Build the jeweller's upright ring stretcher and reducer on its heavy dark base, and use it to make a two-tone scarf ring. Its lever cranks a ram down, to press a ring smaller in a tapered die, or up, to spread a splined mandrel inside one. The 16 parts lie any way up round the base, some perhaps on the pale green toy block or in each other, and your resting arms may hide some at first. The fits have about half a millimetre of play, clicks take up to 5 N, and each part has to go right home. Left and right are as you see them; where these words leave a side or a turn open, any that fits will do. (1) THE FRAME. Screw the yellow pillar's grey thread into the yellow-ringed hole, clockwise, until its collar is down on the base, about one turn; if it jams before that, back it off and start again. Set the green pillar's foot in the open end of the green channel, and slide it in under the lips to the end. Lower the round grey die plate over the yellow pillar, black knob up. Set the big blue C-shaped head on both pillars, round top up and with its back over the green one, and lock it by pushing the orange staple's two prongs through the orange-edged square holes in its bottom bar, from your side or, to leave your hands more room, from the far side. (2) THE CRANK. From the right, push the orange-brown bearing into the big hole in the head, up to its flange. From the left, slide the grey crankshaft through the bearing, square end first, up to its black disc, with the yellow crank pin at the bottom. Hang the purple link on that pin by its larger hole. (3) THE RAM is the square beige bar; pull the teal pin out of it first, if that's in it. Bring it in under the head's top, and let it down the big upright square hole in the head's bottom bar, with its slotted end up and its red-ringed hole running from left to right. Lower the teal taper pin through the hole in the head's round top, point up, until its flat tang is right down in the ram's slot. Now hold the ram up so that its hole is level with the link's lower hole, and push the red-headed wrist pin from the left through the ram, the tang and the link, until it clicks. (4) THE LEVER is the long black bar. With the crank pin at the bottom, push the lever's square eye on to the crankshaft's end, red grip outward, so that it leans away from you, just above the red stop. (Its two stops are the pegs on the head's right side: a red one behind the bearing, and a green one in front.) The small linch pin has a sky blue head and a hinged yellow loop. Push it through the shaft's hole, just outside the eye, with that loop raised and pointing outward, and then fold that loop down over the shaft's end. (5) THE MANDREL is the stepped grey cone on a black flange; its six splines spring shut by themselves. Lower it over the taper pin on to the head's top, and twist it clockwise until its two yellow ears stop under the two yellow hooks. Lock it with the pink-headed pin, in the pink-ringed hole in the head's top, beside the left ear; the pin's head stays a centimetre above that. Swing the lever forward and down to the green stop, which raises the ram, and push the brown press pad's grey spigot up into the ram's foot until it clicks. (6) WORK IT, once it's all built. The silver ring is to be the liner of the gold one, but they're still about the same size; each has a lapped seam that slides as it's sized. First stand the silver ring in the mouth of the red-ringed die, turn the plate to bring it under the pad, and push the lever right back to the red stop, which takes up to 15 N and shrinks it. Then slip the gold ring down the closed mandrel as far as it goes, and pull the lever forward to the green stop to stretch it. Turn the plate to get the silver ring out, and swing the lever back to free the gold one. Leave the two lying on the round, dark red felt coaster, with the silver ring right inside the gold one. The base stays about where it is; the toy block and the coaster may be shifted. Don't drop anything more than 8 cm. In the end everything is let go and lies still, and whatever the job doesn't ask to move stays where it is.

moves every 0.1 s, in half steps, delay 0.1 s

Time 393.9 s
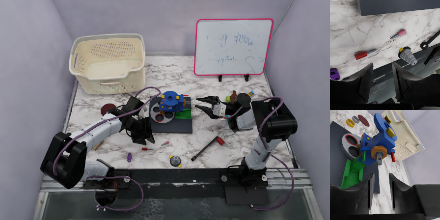C560 R539699375401499514510427567030 L486717333546589506588454508040

L433472452497510544500
L418470443495510551500
L422484450491508546500
L417486446489508547500
L413484444491510549500
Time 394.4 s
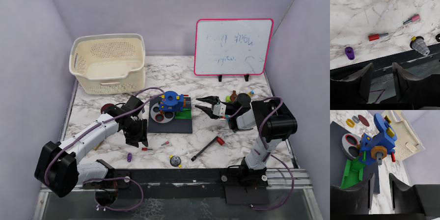C560 R539699375401499514510427567030 L477711326527596504596473502040

L419480450493510545500
L419500452494510543500
L422524457495510541500
L436532465494506533500
L452550471493504525500
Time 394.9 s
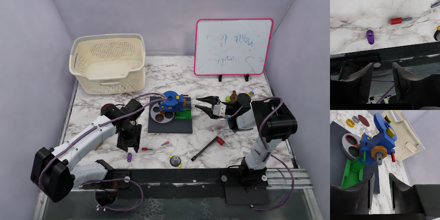C560 R539699375401499514510427567030 L467708320508600503600492495040

L465556478493500517500
L474560484493500515500
L484548492497500510500
L489544498499500508500
L490542497497500507500
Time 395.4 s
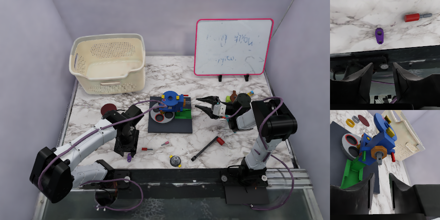C560 R539699375401499514510427567030 L464714317503600501600497494040

L488544494496500508500
L487544492496498508500
L487544492496498508500
L487542492496498508500
L487540492496498508500
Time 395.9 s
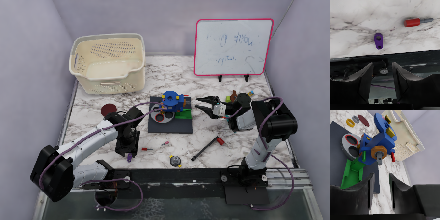C560 R539699375401499514510427567030 L464718318503600501600497494040

L487534492496498508500
L487528492496498508500
L486524491496498508500
L485524489496498508500
L485524489496498508500
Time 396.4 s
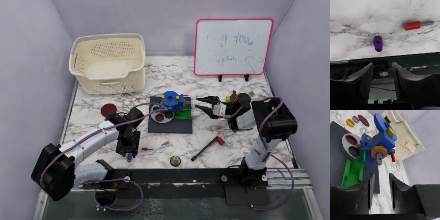C560 R539699375401499514510427567030 L465719318504600502600496494040

L483524487494498509500
L486520491496498508500
L491512494496498505500
L497504500
hold
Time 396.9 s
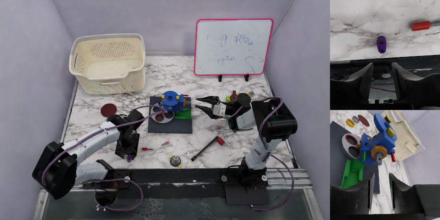C560 R539699375401499514510427567030 L463722317500600500600500494040

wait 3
L497512500500500500496
L497524500501498502500
L494536499
L496538501
L499526506
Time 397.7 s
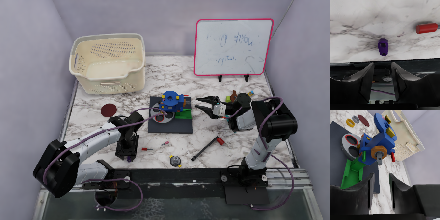C560 R539699375401499514510427567030 L461726316499600498600501494036

L501522509
L501518509
L499522506502496499500
L498518504
L499518506
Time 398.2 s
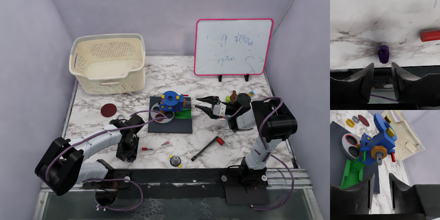C560 R539699375401499514510427567030 L461731316499600499600501494036

L500518507
L499518506
L499512506
L498508504
L498508504
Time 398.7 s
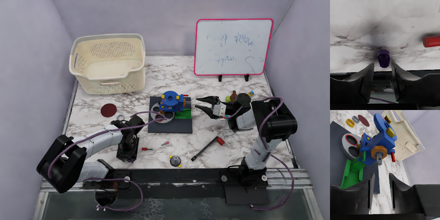C560 R539699375401499514510427567030 L461732316499600499600501494036

L498508504
L498508504
L498508504
L498508504
L498508504
L498508504
L498508504
L498508504
L498508504
L498508504
L498508504503498500464
L498508504503498500464
L494508502501498502477
L490508500501498504484
L490508500501498504484
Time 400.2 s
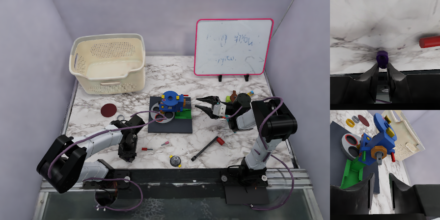C560 R539699375401499514510427567030 L462732316501600499600499495017

L490508500501498504484
L490508500
L490508500
L490508500
L490508500
L490508500
L490508500
L490508500
L490508500
L490508500
L490508500
L490508500
L490508500
L490508500
L490486500
L490464500
L490464500
L494466502
L502472506
L503476508
L507478510
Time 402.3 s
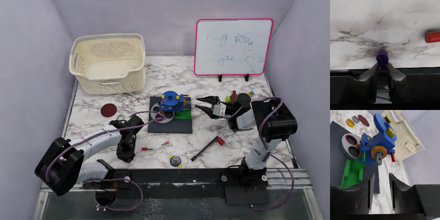C560 R539699375401499514510427567030 L460731315498600499600502495017

L508478511
L507482510
L503488505
L499496498
hold
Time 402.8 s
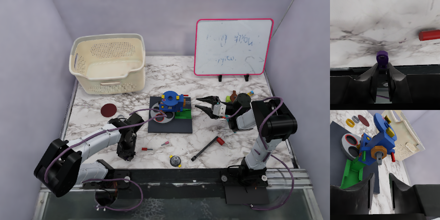C560 R539699375401499514510427567030 L461728316499600500600501495017

hold
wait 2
R508492511503510500500 L518498519504496492490
R515486524506518501500 L533494535508492484490
R516476536508528501500 L550488560516488474490
R514466544511536502500 L562486576520488466490
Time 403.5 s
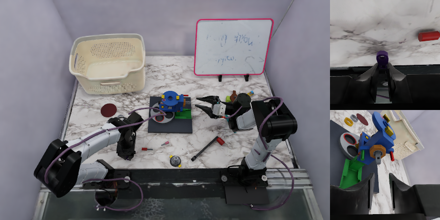C560 R540699377402499518513426566030 L462727319501600502600499499017

R513462542512536503500 L562488573518490467490
R506464535511532502500 L565484577519490464490
R497472527508528501500 L567478583520492463490
R492476520507522500500 L563476581522492465490
R491474519507522500500 L563470588525494463490
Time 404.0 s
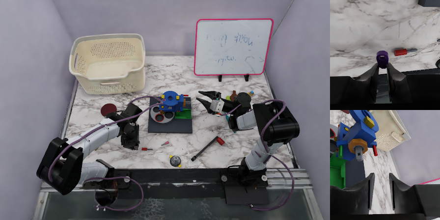C560 R541694383406497535524423559030 L471724332517598513598482507017

R492476520507522500500 L563466591526494461490
R492476520508522501500 L559464588525494463490
R494476516508518501500 L559458593528496463490
R498474514510516500500 L557452597529496462490
R498472511510514500500 L553450595530498463490
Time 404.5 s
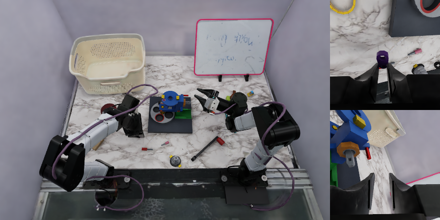C560 R539693386410497544529422555030 L477718345532591526593465510017

R496470508510512500500 L551442599532498462490
R493468507510512500500 L548438598533500464490
R493470507508512501500 L547434597533500464490
R493470507508512501500 L544430599536502464490
R494468509510512500500 L544426599539506465490
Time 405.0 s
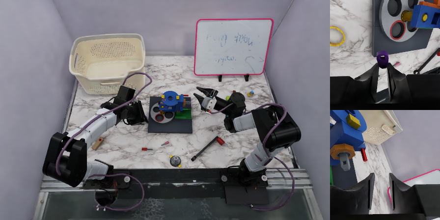C560 R538692387413498549532421552030 L482710360544581540586449509017

R496468508510512500500 L542426596539508465490
R494464509511512502500 L540432587539512469490
R493460510511512502500 L538438576539514472490
R489460508513514501500 L537440569539516475490
R486458505513514501500 L536440568538518478490
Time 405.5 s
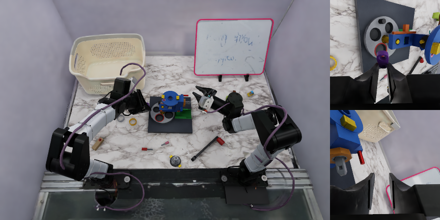C560 R537691389416498554534420550030 L485703372554568550578438501017

R486456500514516500500 L537442565539520479490
R486456500513516501500 L536448560540524481490
R487458502513518501500 L536454553541526485490
R488458504513518501500 L536456550542526487490
R490460503513518501500 L535458546543528489490
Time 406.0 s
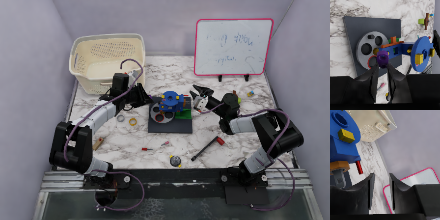C560 R533688388420498560535418545030 L488699379562558554573432489017

R490456503513518501500 L536460543543528489490
R489452498513516501500 L535462542543530489490
R488450494513516501500 L535464539545530490490
R487450489514516500500 L536464536545530490490
R486454488513516501500 L534464534546530492490
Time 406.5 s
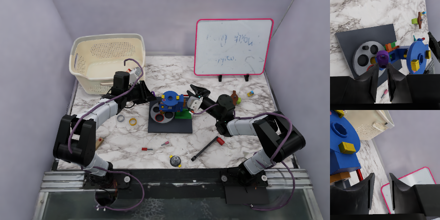C560 R529686386424499565536416540030 L491699383569549553568432473017

R486456488512518499500 L535464532546530492490
R489456488512518499500 L534466530546530492490
R489452488512518499500 L533468528546530492490
R489450488513518501500 L531468527547530493490
R492454486513518501500 L530468525547528493490
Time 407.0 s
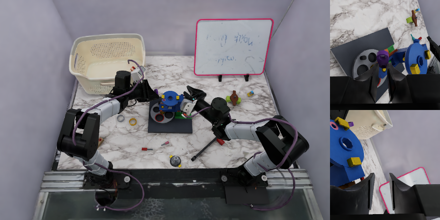C560 R525683383429500570535413536030 L495699386576540550563435457017

R494456482512518499500 L530468525547528493490
R499458478512516499500 L529468523547528493490
R500456476512516499500 L528470522547528493490
R500456476512516499500 L527470517547528493490
R500462476512516499500 L527470517547528493490
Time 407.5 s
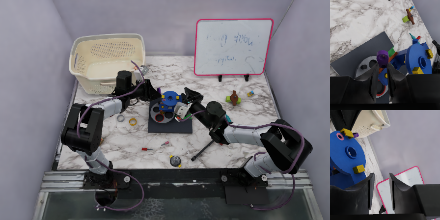C560 R522681378433501575533411531030 L498700389582533547557441442017

R500464476510516497500 L526472516547528493490
R500462476509516499500 L525474514547528493490
R503468476509514499500 L524474513547528493490
R504472478509512499500 L523474511547528493490
R506480478509510496500 L521474509550526494490
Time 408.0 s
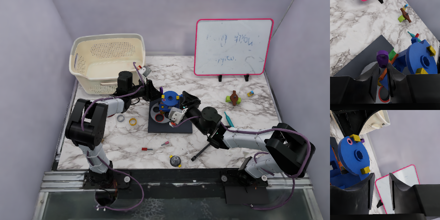C560 R520680373438504578529408528030 L500700390587525542549449429017

R505486477508508494500 L520474508550526494490
R505492469507506493500 L519476506548524495490
R506500464506506491500 L518478504544524496490
R509506464505506489500 L517480503539522496490
R513506473504506492500 L514480502534518496490
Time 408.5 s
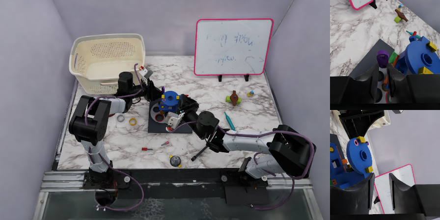C560 R519680368439506579523406525030 L502700390591518537541459419017

R517512483503506493500 L511480502531516495490
R519512489504506495500 L511480502531514495490
R518516487504504495500 L511482502529514496490
R517516486502502496500 L510484500529514496490
R515516487502500496500 L510486500528514497490
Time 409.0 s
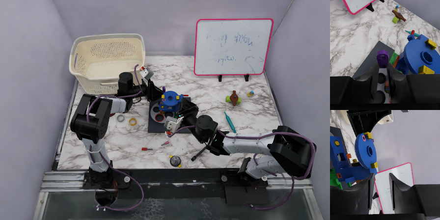C560 R520684366442510581517405524030 L503700391593515534537464415017

R512514486502500496500 L510486500528514497490
R511508487 L507486500525512497490
R509504489 L507484500522510496490
R509500491 L507484500522510496490
R509500491 L506484501520508498490
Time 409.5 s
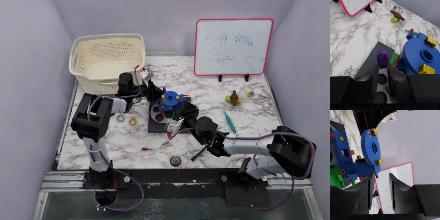C560 R521685366442511580515404524030 L504700390594513532535467412017

R509500491 L506486501518508497490
R509500491 L504488502513504498490
R507496493 L504492502509502499490
R502488496503500505500 L501494502
R499484498505500506500
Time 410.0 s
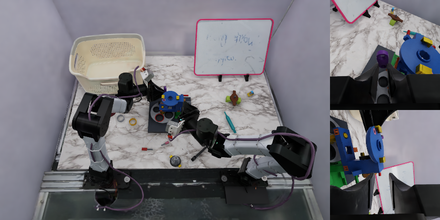C560 R522687364442512580513404525030 L504698390595509530531474409017

R500488500
R500494500
hold
hold
R505522494499500491500 L502504499500502500490
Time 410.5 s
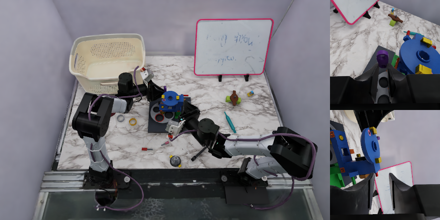C560 R522685365442509581516404523030 L504698390595509530531475408017

R509540489498500484500 L502506499504504499490
R525566487496502474500 L503506498507506500490
R536580492495504469500 L504506499507506500490
R545588497494506465500 L504504499510506500490
R533566501496504474500 L503502498512506499490
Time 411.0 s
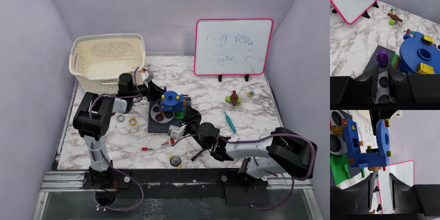C560 R526695362444518581504403524030 L505699390596509528530476407017

R521540505498504484500 L505502497513508498490
R510514507500504493500 L505504497514510500490
R506508508 L505506494514510500490
R506510508 L505504494514510500490
R506510508 L505502497514508500490
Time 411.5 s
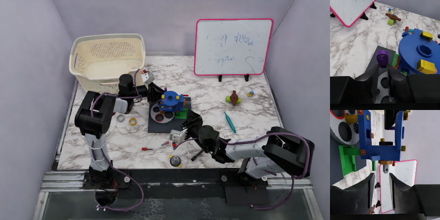C560 R528698361445522581498403525030 L505700390597507525525483405017

R505508506 L504504495514508500490
R503504505 L504506495514508500490
L507506490512510499490
L511508485512512499490
L512510482512512499490
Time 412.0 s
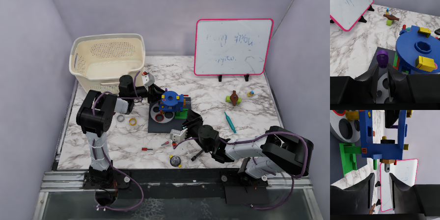C560 R529700362446523581497403525030 L506701389598505521521490403017

L512510482512512499490
L510512480512512499490
L510514480510512500490
L511514477510512500490
L511516477508512501490
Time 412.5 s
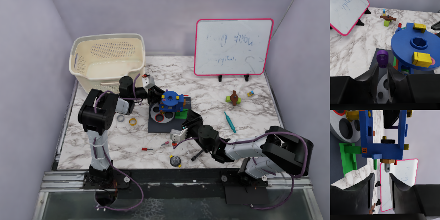C560 R529700362446523581497403525030 L507701388599502516516497401017

L511518470506514501490
L512522462503516500490
L515524455498516501490
L514528451496518501490
R498496501 L511528457494512502490
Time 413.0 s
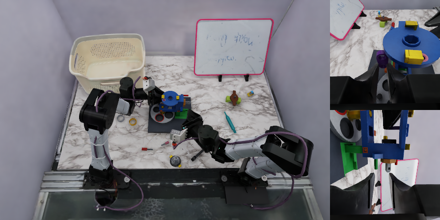C560 R529700362447523581496403526030 L508701385600501509509503400017

R498496501 L509530457494512502490
R497496502 L507532458492510503490
R498496501 L509530457492512503490
L509532457491512501490
L507532458491510501490
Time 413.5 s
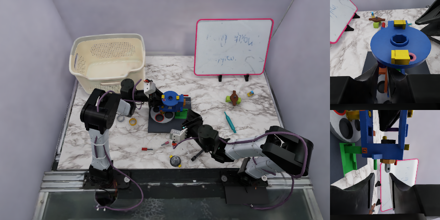C560 R529700362447523581497403525030 L509702381600501503503504400017

L506532457490510503490
L505530459488508504490
L506524467490506503490
L505522472490504503490
L501522474490504503490
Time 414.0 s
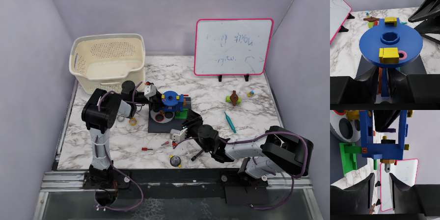C560 R529700362447523581497403525030 L510704379600501499499504400017

L503522476490504503490
L503522476488502504490
L502520479490502503490
L501514487492502503490
L499508496
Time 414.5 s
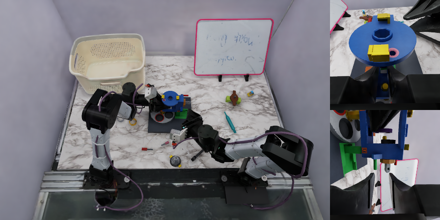C560 R529700362447523581497403525030 L510706375600502498498501400017

L498504501
hold
hold
hold
hold
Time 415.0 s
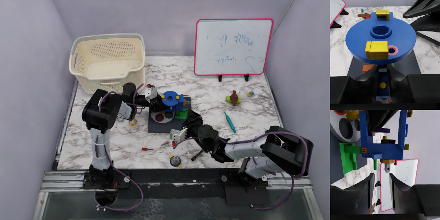C560 R529700362447523581497403525030 L510707375600502498498499400017

L501496502
L501496502
L501496502
L504496502501500492490
L507496503502502486490
